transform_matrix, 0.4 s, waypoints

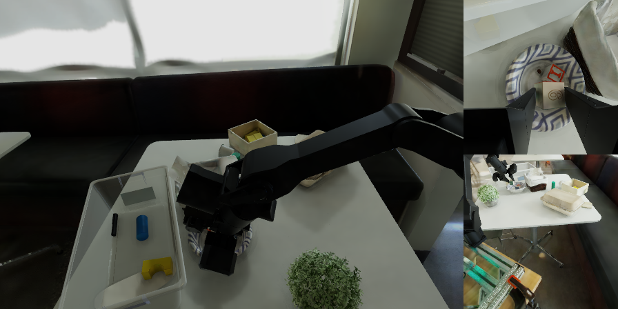R 485 227 77, 53 -13 -84, 37 -85 37, 33. Camera 202 478 523, 56 -61 -56, -77 -63 -7
matrix: 0.762 0.374 0.528 0.485 0.509 -0.850 -0.133 0.227 0.400 0.370 -0.839 0.077; gripper: 0.033

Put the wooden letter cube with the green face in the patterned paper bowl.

matrix: 0.768 0.352 0.535 0.482 0.490 -0.861 -0.136 0.230 0.412 0.367 -0.834 0.074; gripper: 0.030
